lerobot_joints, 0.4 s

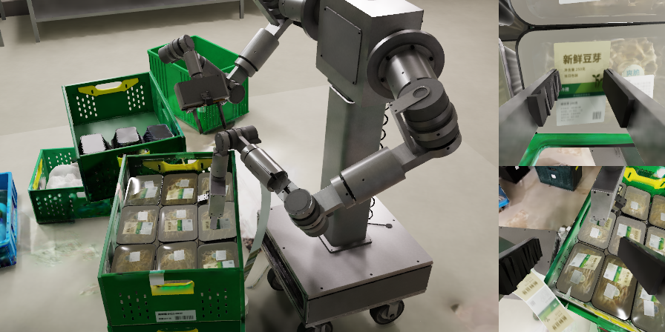R joints 141 -88 -90 -83 43 119 -53, 433 -70 967, -7 68 -73, 100 10 0, 76. L joints 31 79 -15 -74 -51 92 -60, 502 138 752, 11 -4 -99, -29 -96 1, 41. Camera 869 1471 1905, -28 -77 -56, -94 34 0
{"right_j1.pos": 141.3, "right_j2.pos": -88.4, "right_j3.pos": -90.3, "right_j4.pos": -82.6, "right_j5.pos": 42.6, "right_j6.pos": 119.1, "right_j7.pos": -52.8, "right_grip.pos": 79, "left_j1.pos": 30.8, "left_j2.pos": 79.5, "left_j3.pos": -14.6, "left_j4.pos": -74.2, "left_j5.pos": -51.4, "left_j6.pos": 92.2, "left_j7.pos": -59.8, "left_grip.pos": 42}

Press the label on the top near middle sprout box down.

{"right_j1.pos": 141.3, "right_j2.pos": -88.4, "right_j3.pos": -90.3, "right_j4.pos": -82.6, "right_j5.pos": 42.6, "right_j6.pos": 119.1, "right_j7.pos": -52.8, "right_grip.pos": 79, "left_j1.pos": 31.7, "left_j2.pos": 79.6, "left_j3.pos": -13.7, "left_j4.pos": -73.1, "left_j5.pos": -50.7, "left_j6.pos": 91.0, "left_j7.pos": -59.5, "left_grip.pos": 32}
